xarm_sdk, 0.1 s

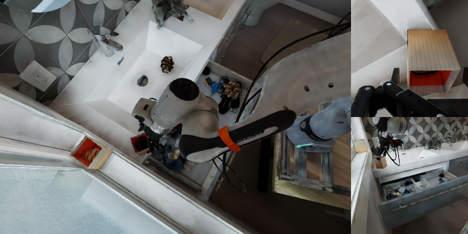R 699 240 75, 36 28 -89, -60 80 1, 88. Camera 554 326 751, 7 -29 -95, -97 -23 -1
arm.set_servo_cartesian([698.9, 239.6, 75.3, 179.4, 27.1, -143.2])
arm.set_gripper_position(850)

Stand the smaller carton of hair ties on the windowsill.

arm.set_servo_cartesian([705.2, 244.5, 70.3, 179.6, 27.7, -143.2])
